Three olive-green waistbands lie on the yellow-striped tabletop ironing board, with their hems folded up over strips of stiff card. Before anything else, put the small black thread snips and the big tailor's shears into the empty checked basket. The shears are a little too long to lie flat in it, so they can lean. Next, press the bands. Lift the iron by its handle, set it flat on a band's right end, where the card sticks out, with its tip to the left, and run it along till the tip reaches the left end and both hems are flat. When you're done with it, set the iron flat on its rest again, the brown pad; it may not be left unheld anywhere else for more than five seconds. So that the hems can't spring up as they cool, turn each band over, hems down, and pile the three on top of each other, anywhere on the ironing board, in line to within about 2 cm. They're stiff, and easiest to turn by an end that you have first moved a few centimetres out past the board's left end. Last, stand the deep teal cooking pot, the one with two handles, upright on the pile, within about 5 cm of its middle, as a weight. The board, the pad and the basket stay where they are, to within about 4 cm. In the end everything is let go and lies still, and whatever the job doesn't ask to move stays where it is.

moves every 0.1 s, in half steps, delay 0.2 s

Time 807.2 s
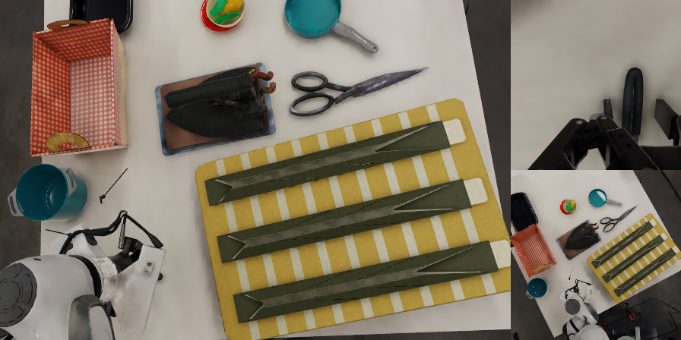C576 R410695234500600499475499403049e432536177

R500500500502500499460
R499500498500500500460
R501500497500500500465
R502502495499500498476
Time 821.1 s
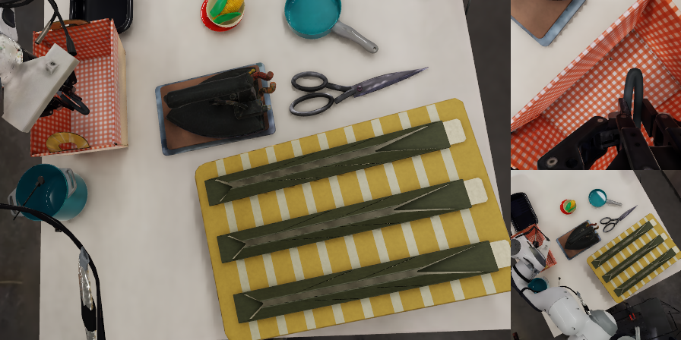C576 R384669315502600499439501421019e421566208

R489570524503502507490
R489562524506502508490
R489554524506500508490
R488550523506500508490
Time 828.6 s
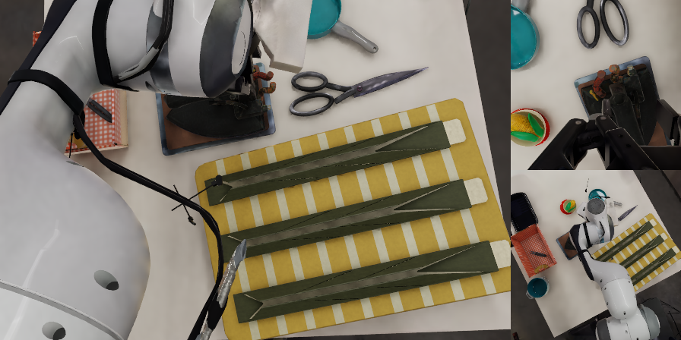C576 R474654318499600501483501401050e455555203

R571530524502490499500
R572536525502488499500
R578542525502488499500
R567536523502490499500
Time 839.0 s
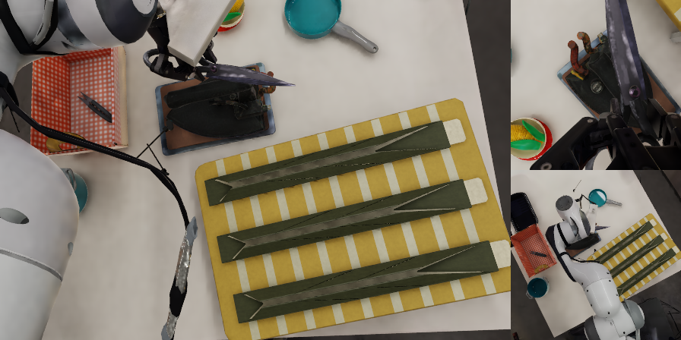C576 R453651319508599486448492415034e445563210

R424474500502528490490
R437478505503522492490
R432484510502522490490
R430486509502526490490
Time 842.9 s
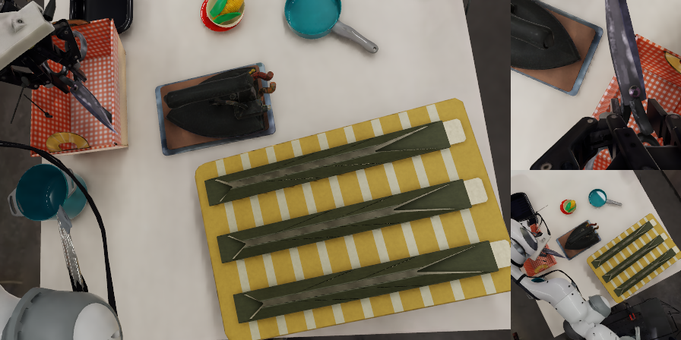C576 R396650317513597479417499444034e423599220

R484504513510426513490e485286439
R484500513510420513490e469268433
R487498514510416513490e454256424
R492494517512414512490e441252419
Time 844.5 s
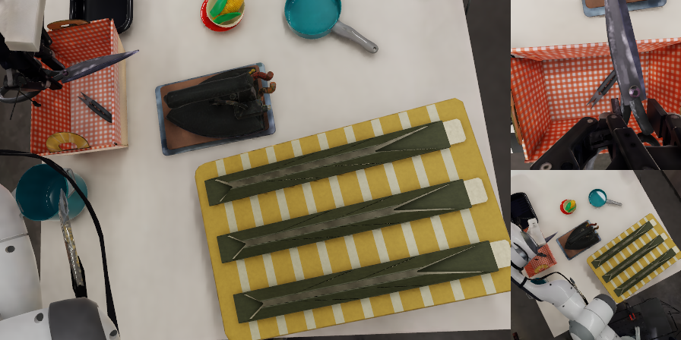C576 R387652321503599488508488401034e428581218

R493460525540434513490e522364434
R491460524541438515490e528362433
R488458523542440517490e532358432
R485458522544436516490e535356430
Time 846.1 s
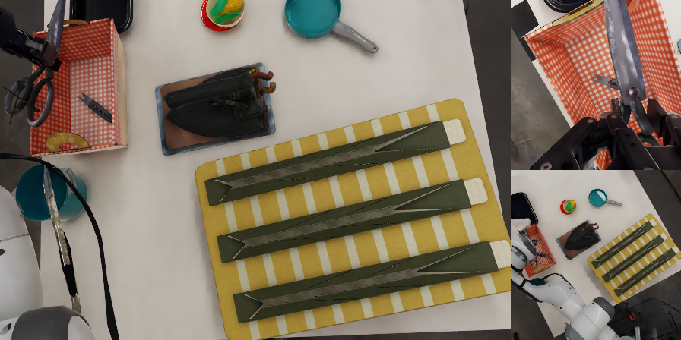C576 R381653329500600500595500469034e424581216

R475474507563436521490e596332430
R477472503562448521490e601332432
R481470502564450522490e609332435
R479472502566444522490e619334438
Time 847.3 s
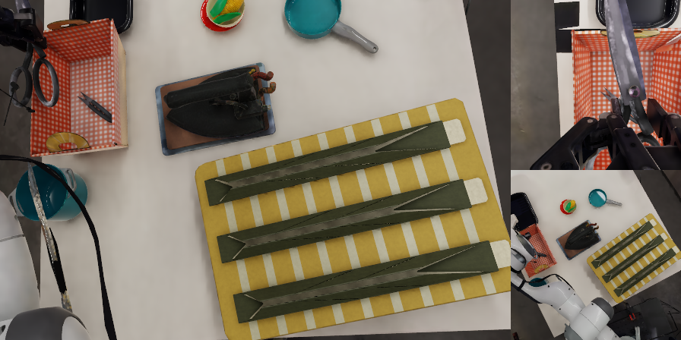C576 R377648336496599512600503508034e424581216

R497538458541468519490e627356447
R495538459541468519490e627356447
R494538457541468519490e626356448
R492538457543468518490e626356448
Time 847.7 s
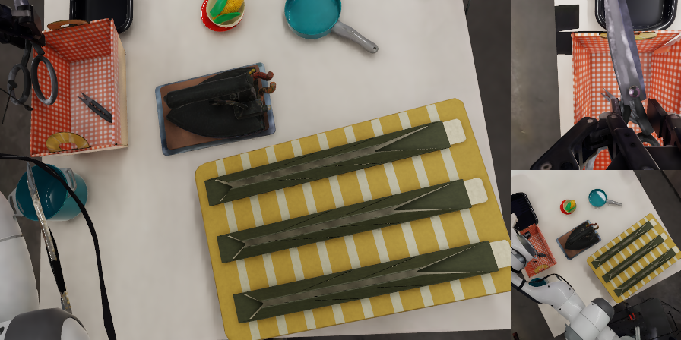C576 R377647336496599512600503508034e424580216

R492536457543468518490e626356448
R492534457544468520490e626354448
R492530457544468520490e627354447
R493528459544468520490e627352447
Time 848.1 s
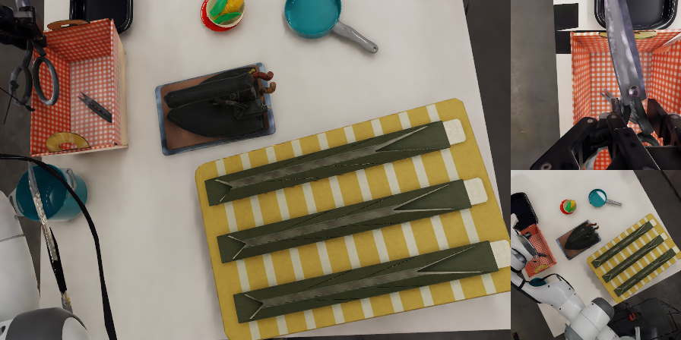C576 R377648336496599512600503508034e424580216

R500500500500500500490
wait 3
Re500500500
R501498502e503500501
R503496503e505500502
R506492504501502502490e510500502
R508484508e515500504
R511478510503504503490e522500506
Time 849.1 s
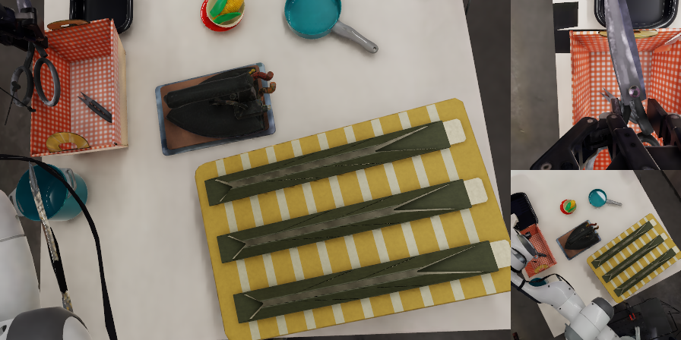C576 R377648336496599512600503508034e424581216

R517474514505506502490e530502509
R528468520506508499490e533504510
R537470519505510496490e535506511
R540476517505510496490e535510511
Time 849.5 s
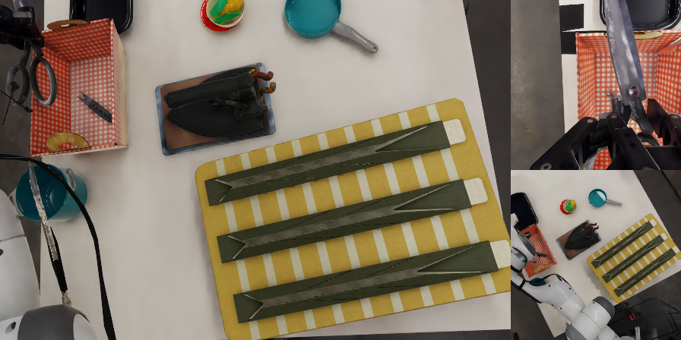C576 R376647337493599512599506508034e426581217

R544472520505512496490e536514513
R549466522505514496490e538514512
R550466524505516496490e536518513
R554466524505518496490e536522513
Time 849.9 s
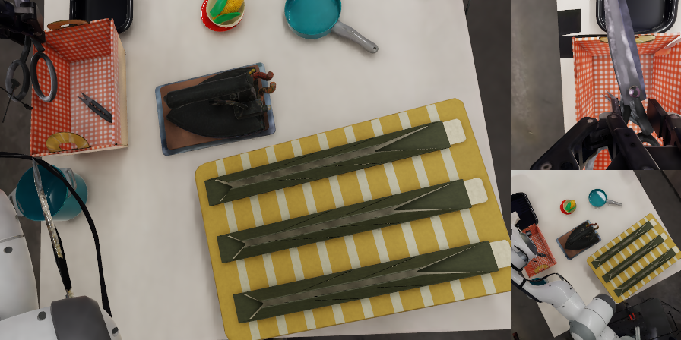C576 R378645337492599513600507506034e430582218

R560464528506518498490e536524513
R568462532506522498490e536526513
R573466532506522498490e534530514
R574476529504524498490e530536513
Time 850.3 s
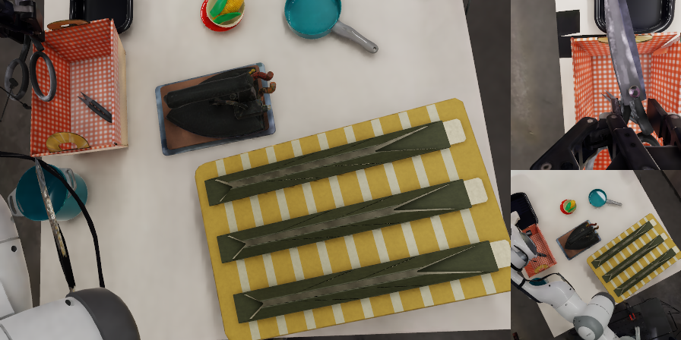C576 R379644338492599513600507505034e433585220

R573486527501524497490e523542514
R568496521499524498490e516546513
R564504518498524496490e507548512
R566510517496524495490e502550510
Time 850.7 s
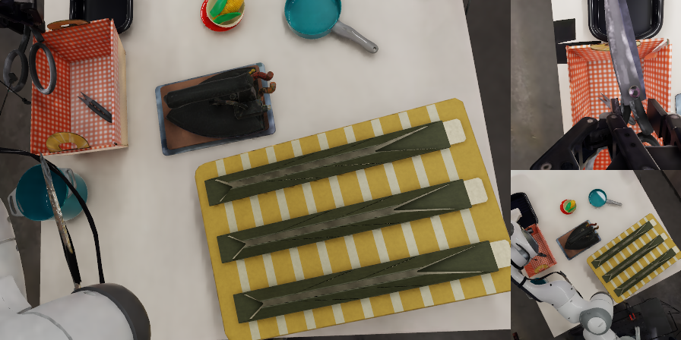C576 R381640339491599515600508503034e437589221

R565516513496524495490e497550508
R563524510493524494490e490550507
R568532510493524494490e487548506
R564538507491522493490e482548503
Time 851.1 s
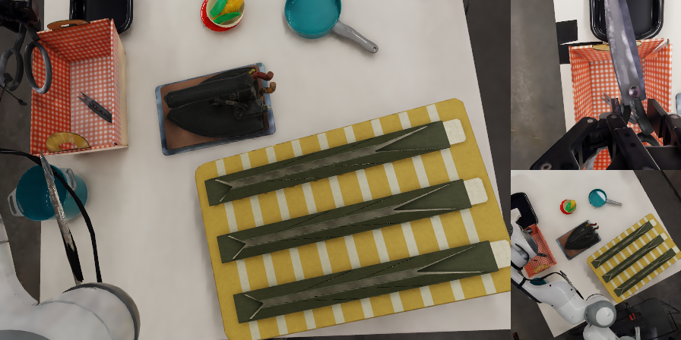C576 R381638339491598515600509502034e437594222

R559544505491520493490e477544501
R552548499489518494490e471542499
R551556497488520492490e467538499
R547562497487518490490e464536498
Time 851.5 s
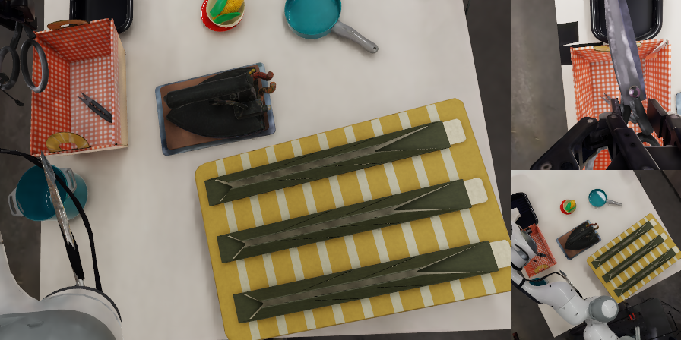C576 R380636339491598516600509502034e435599223

R539564494487516490490e461530495
R535566491485514491490e458526494
R535574489484514489490e457524492
R534582488482514488490e459520491
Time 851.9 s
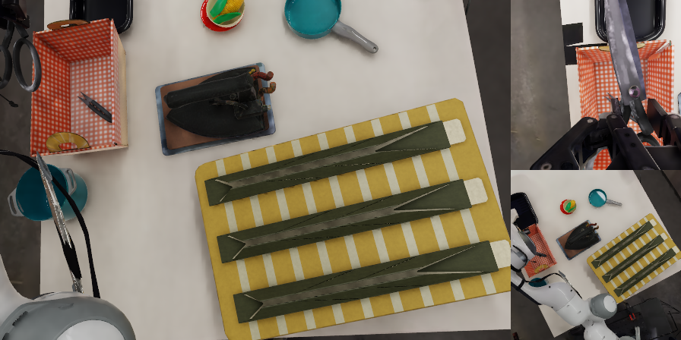C576 R378634338491598517600509503034e431603223

R533590486482514488490e461518491
R532598484479514487490e461518491
R531608482478514485490e464516492
R529610481478512485490e466514491
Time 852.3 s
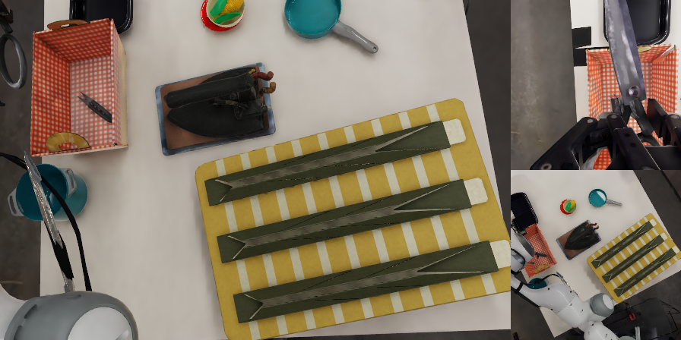C576 R375629338489598519599510504034e426604222

R528616479477512486490e470514491
R528618479477512486490e473512492
R529618481477510486490e475510493
R531618482478510484490e480510494
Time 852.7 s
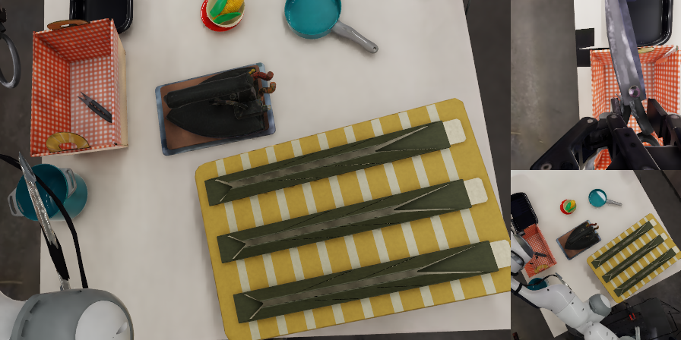C576 R374628338489597520599510505034e423604221

R533618481478510484490e482508495
R535624480476512484490
R534626479476512484490
R534626479476512484490
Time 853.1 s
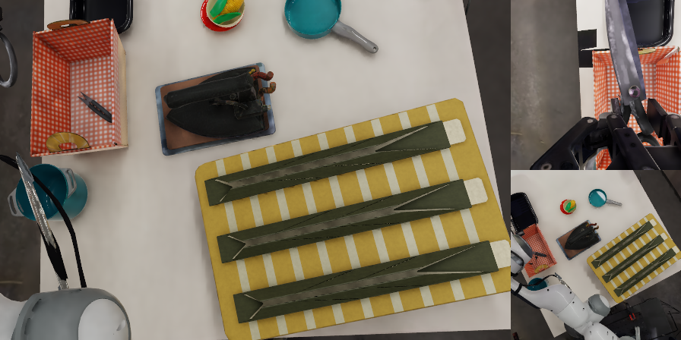C576 R373626338489597521599511505034e422604220

R534624479476510484490
R534614483478508484490
R535598485480506485490
R533590486481504486490
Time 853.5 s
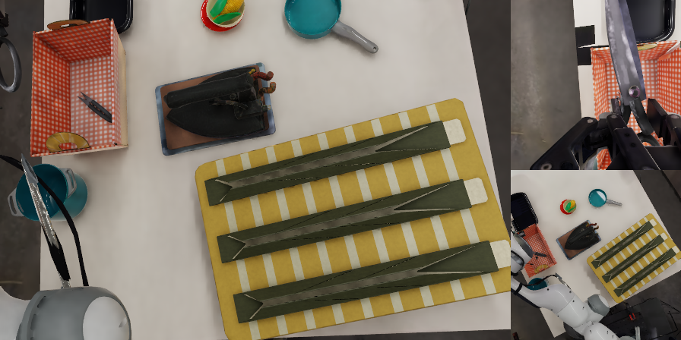C576 R373630337489598519599510502034e421606220

R529580485482502488490
R520568487485502491490
R514552487489502494490
R509536490491500495490
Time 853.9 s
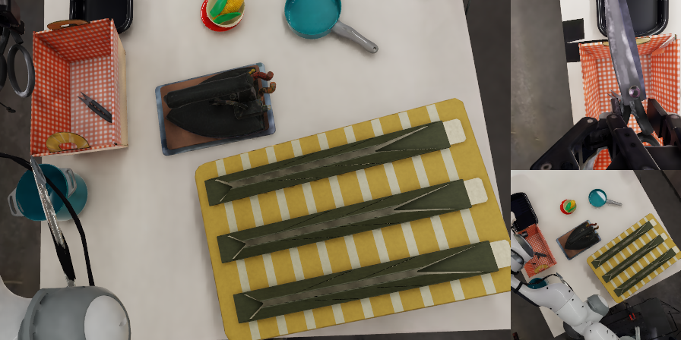C576 R376637337494599515600506500034e420606220

R506522493495500498490
R504512498
R504504498
R503498501
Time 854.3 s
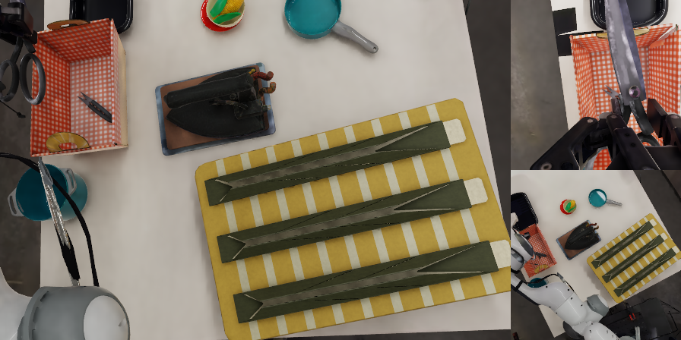C576 R377642335496599511600504499034e420606220

Re500494500
hold
hold
hold
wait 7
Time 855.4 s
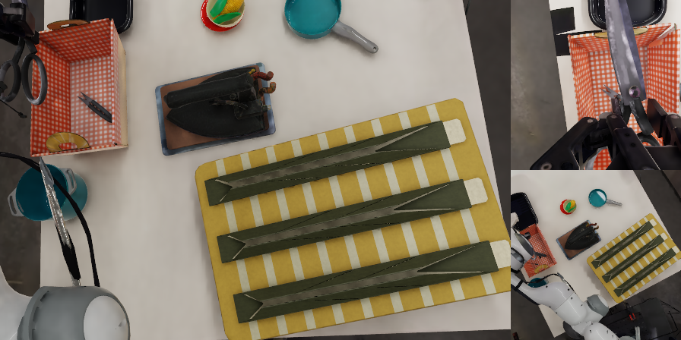C576 R378642335496599511600504499034e420606220

hold
R502502504e500494500
R509502511500502500490e502484499
R518506523503504501490e504470498
R528510536504506500490e506452498
R535514546505508502490e507432497
R538520547507506501490e509412492
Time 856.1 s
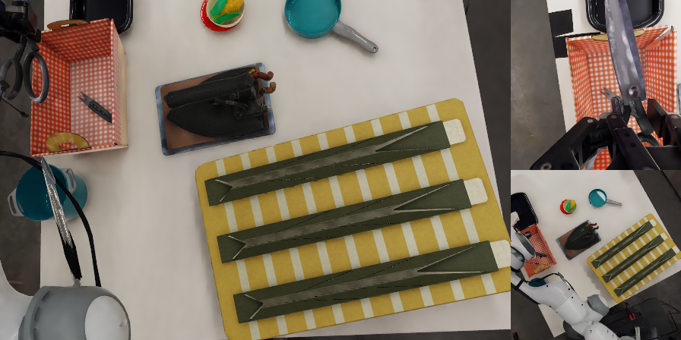C576 R379642337496599512600504498034e420605220

R537522541506506499490e510392487
R535522535508504499490e512378482
R528522525511500500490e513360475
R514522503511496500490e521350467
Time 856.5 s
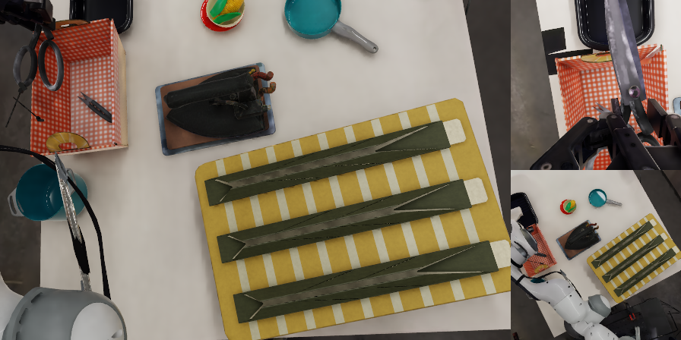C576 R384645344496599516600505496034e422600220

R489520479510490502490e526340460
R465522450507484501490e527340451
R455532421504482498490e524348446
R457534410507482497490e525360441
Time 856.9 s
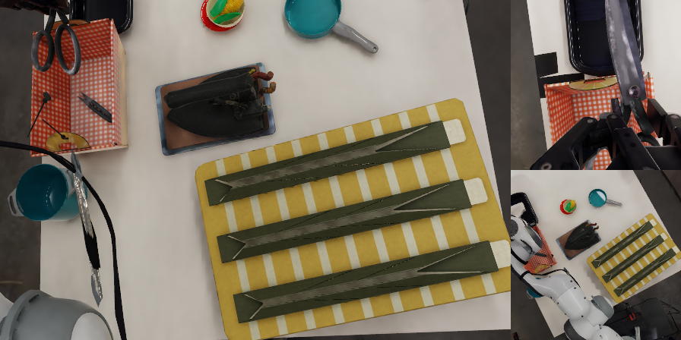C576 R387646350496597525600505498034e424587218

R462528407508482499490e527370441
R472520405508484499490e527384442
R483514409506486499490e526398445
R492510421506490499490e525416452
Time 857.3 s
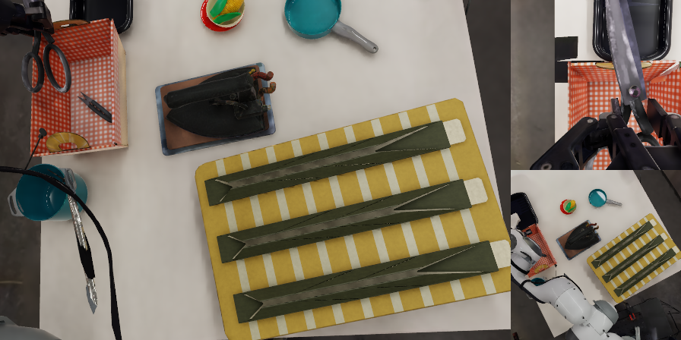C576 R377650343493595529599504510034e426572213

R502508438504494500490e521436463
R512508458e517454473
R517508473
R519508483
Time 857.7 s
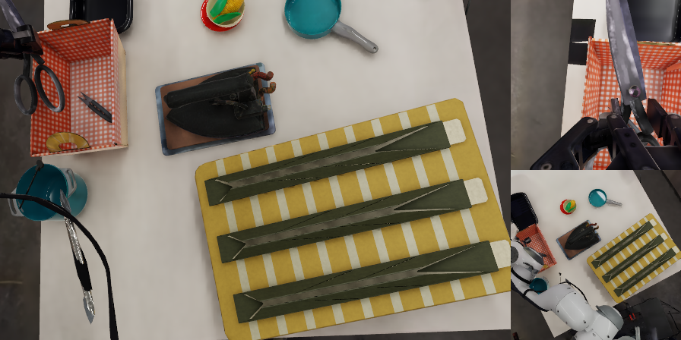C576 R373651334491595531598503518034e428563208

R517506488
R516506491
R515506494
R513504494
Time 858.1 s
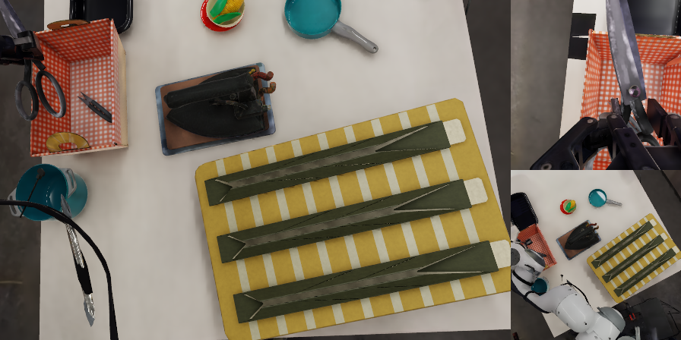C576 R373651332491595531598503518034e428561207

R509502496
R503500497
hold
hold
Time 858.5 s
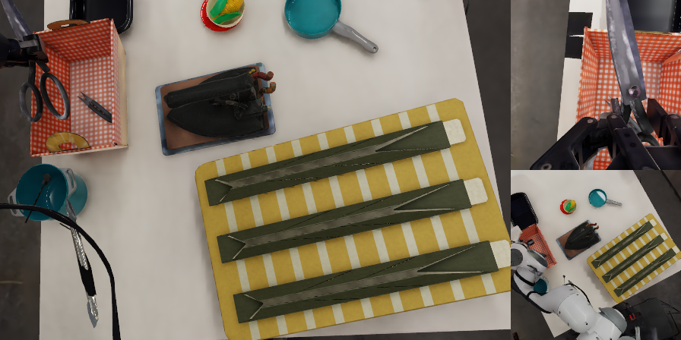C576 R375652331491594532598504517034e429560206

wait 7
R500500504
R500500504
R502500504
R502528504
R502556504
R500586504
R499606503
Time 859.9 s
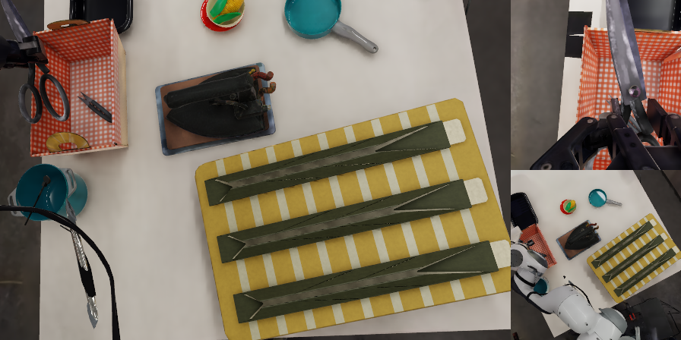C576 R375652331491594532599504517034e429560206

R497588503e514542533
R497584499e520540531
R497574497
R497556497
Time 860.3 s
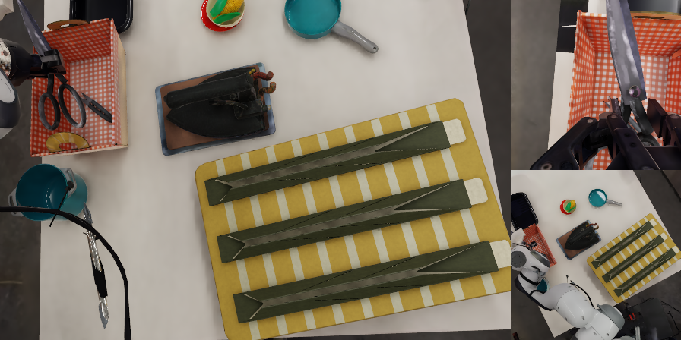C576 R375665330493595532599502517034e429564209

R498550490
R496544486
R497540484e523512512
R498530486e524510511
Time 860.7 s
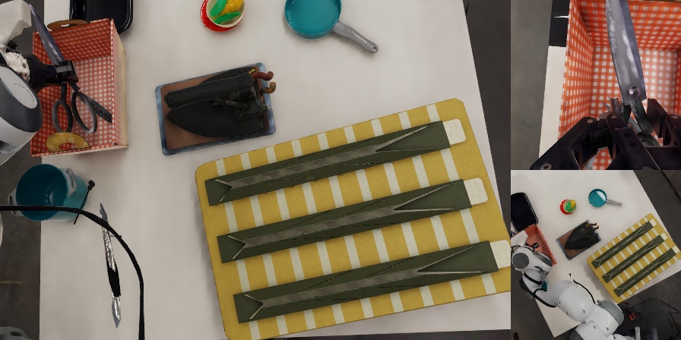C576 R375674330493594532599502516034e430568212

R499526487
R500522489
R497522488
R494522487
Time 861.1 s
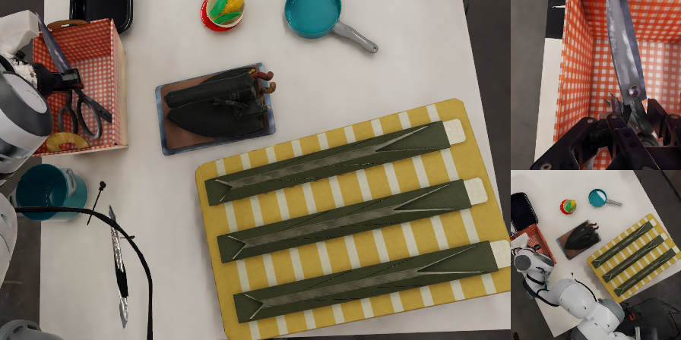C576 R376678328493594532599502516034e431570213

R494524487
R496524486e519510509
R498520490e521510508
R497514493
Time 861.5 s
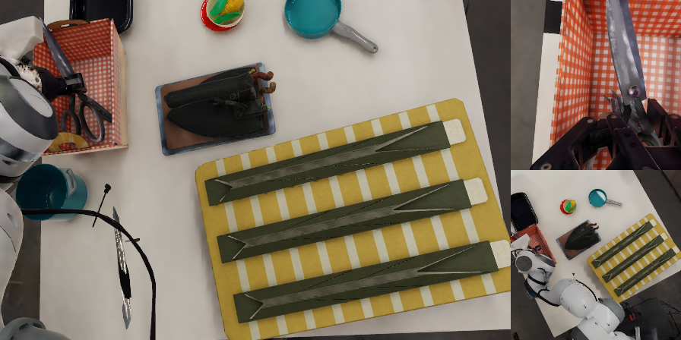C576 R376681327493594532599502517034e432570213

R498508496
R497506497
R496506495
R496504495
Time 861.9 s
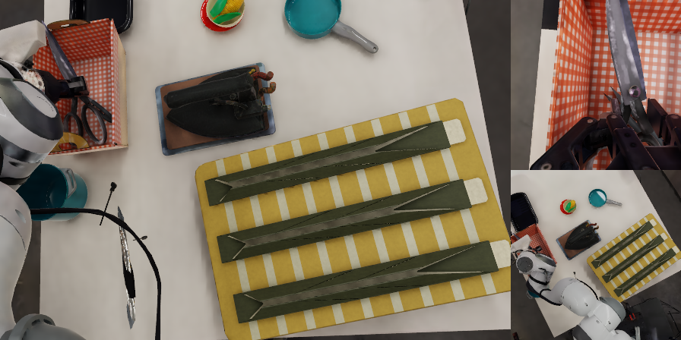C576 R376682326493594532599502517034e433571214

R498504496
R499504498
hold
hold
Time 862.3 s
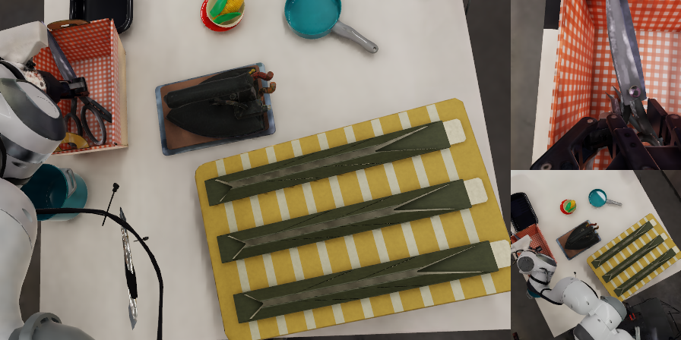C576 R375682326491594532599504516034e434571214

hold
R499502498499500498515
R499502498499500498515
R499502498499500498515
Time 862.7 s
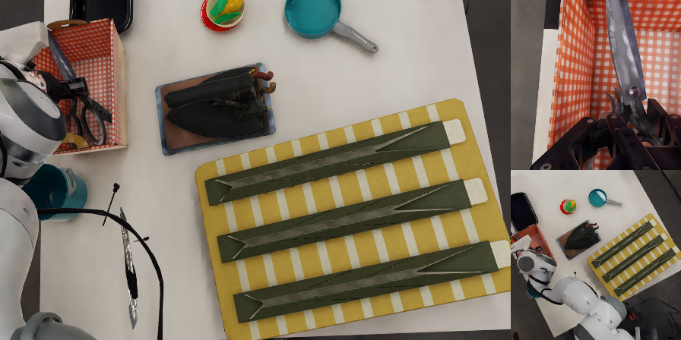C576 R375682326491594532599504516034e435571214

R502502499499500498508
R502502499
hold
hold
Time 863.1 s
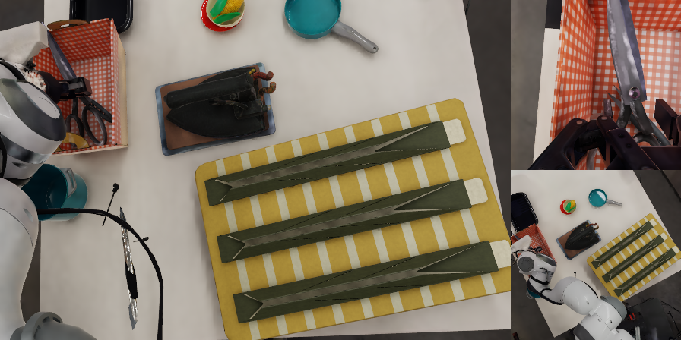C576 R375683326491594532599504517049e434571214

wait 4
R505464496
R507426491
R509378490
R507342486
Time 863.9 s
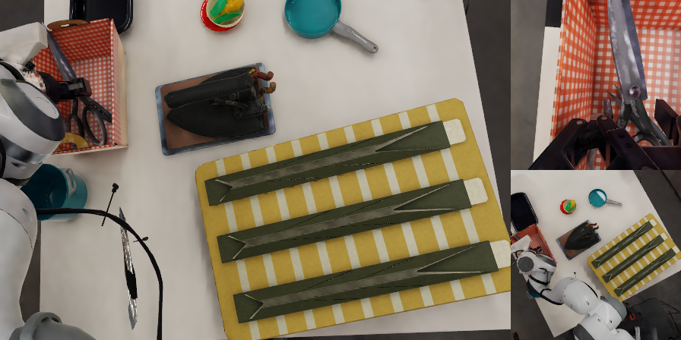C576 R375682326491594532599503517049e435570214

R534358479493516505500
R560390472489530509500
R583440466483540512500
R592476467482548514500
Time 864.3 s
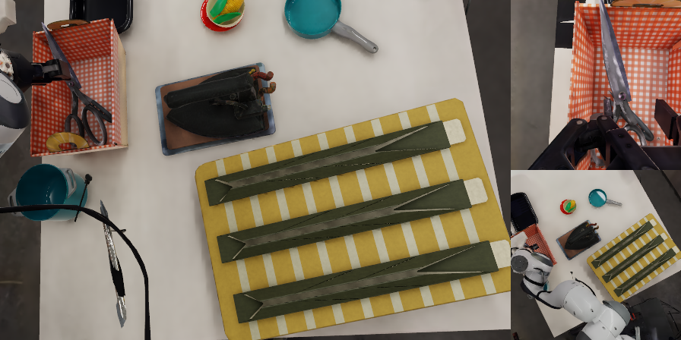C576 R377663327493594533599503512049e436563209

R592496467480550515504
R589500468483552516500
R589496470482554514505
R589492470484554513500
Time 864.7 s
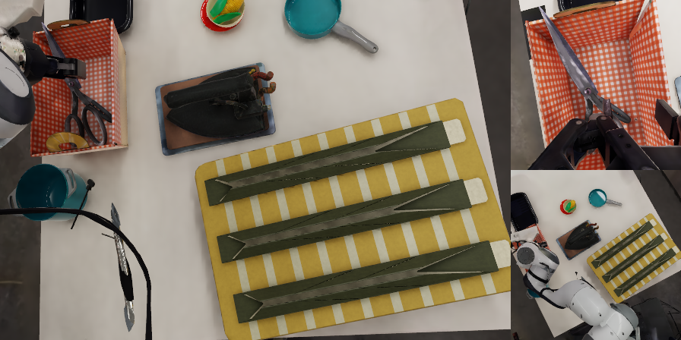C576 R390658326495596527599508488051e440557206

R586488472484554513500
R583488471486552513500
R571488473487546510500
R561490474489540509500
